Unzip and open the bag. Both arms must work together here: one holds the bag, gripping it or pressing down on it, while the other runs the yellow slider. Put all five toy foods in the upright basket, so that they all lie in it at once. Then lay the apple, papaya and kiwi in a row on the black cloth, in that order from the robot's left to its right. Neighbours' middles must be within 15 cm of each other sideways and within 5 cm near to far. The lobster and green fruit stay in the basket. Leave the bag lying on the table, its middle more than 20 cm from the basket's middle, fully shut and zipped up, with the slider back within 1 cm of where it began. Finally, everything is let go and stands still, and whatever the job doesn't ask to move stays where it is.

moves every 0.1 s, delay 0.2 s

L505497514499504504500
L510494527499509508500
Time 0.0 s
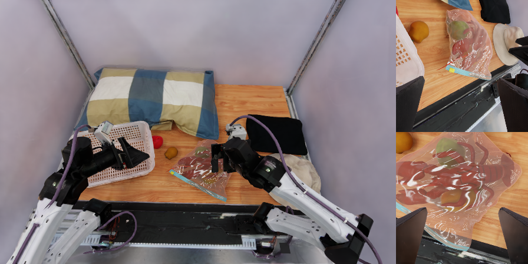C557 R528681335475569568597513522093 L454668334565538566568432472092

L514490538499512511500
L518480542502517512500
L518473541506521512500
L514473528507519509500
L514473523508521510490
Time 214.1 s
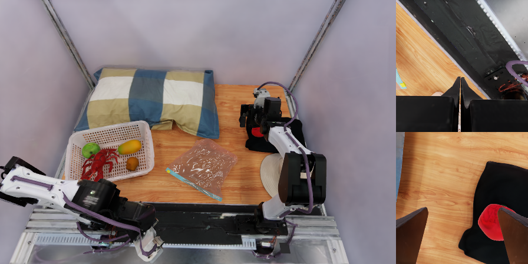C557 R562696395483558579598504519091 L466682280538592490432520429000

R464483493498487496500
R465485490497487496500
R458484489497485496500
R465485491498487496500
R466486490498487496500
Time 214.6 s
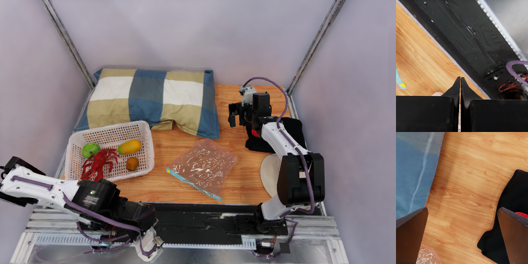C557 R548692393472561574594503534091 L466682280538592490432520429000

R466489488497487496500
R458488486497484495500
R465490489498487496500
R465492488498486496500
R466493486497486495500
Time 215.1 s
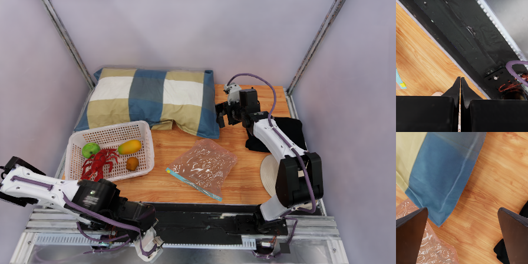C557 R532687390461562568588502548091 L466682280538592490432520429000

R459491484497484495500
R465491487498487496500
R465492485498487496500
R466494484498487496500
R460493483498484495500
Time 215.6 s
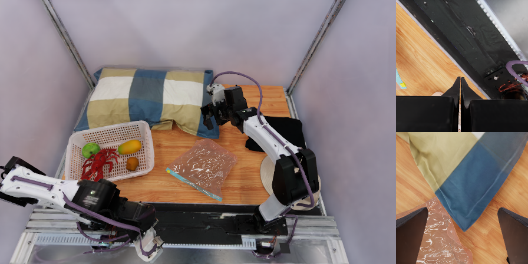C557 R518685386453564560579501561091 L466682280538592490432520429000

R466493485499486496500
R467493485499486496495
R466494485499486496495
R459494483498484496500
R465495485499486497500
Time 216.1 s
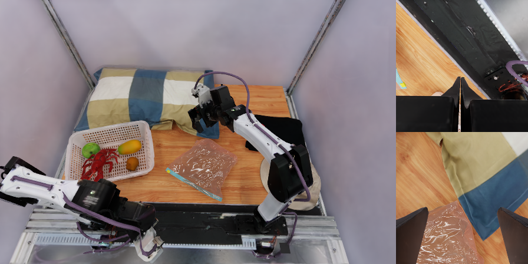C557 R505684382446566552569500572088 L466682280538592490432520429000

R466496483499486497500
R467497483499486496500
R459496483499484496500
R465496484499486497500
R466499482499485497500
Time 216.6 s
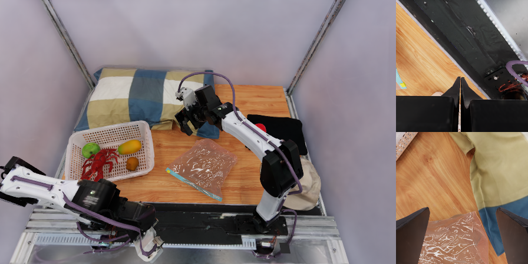C557 R491683378440568542558500582086 L466682280538592490432520429000

R467500482498485497500
R460499482499483497500
R466498483499485498500
R467501480499485498500
R468502479499485498500
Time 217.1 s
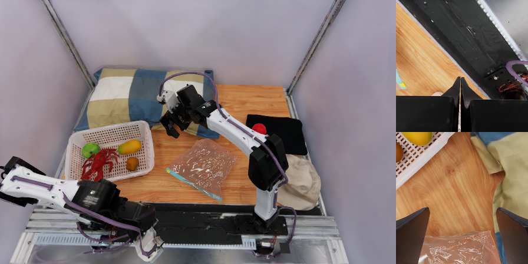C557 R476684374434569531544501590086 L466682280538592490432520429000

R461501479499483498500
R467500481499485498500
R467503478499484498500
R469505477499484498500
R463505477499483498500
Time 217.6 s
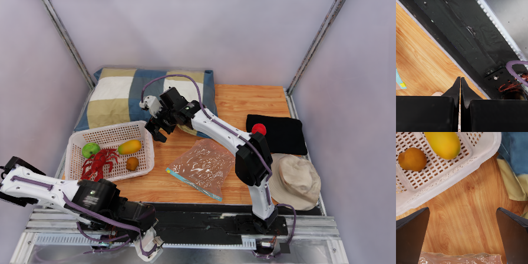C557 R462686369431569520529502596086 L466682280538592490432520429000

R470504479499485498500
R470507476499484498500
R472509474498484498500
R466509474499482499500
R472507476499485499500
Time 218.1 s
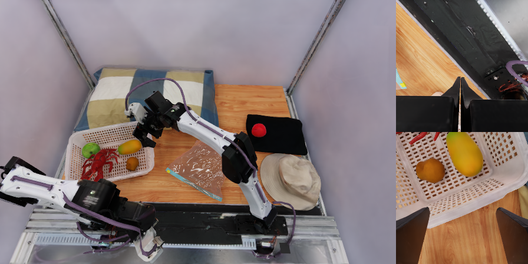C557 R449689363429569509514502599086 L466682280538592490432520429000

R475514473499485498500
R478517473499485498500
R477516476499485499500
R479515478500486499500
R486516478499488498500
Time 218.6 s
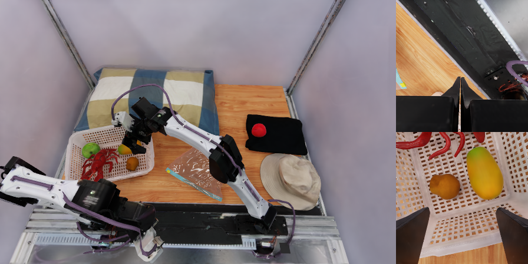C557 R437695357428569498499503600086 L466682280538592490432520429000

R493514480499490497500
R497510482500492498500
R498508485500493498500
R499505487500493499500
R499507488500494498500
